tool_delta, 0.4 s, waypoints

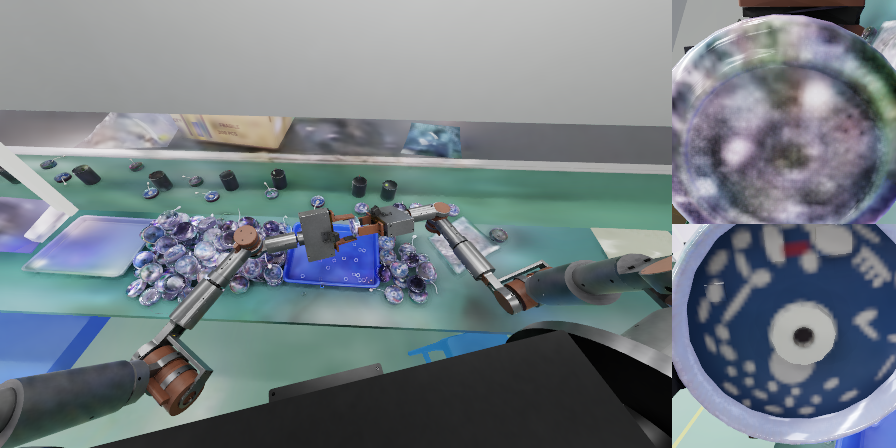R 71 549 429, -97 0 -26, -23 51 83, 63. L 46 545 422, 96 -1 26, 14 86 -49, 63. Base. Head -11 52. Camera 755, 0 78 63, 100 0 0

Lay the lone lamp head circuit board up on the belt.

R501499500500500499459 L500499500500500500509 E500500
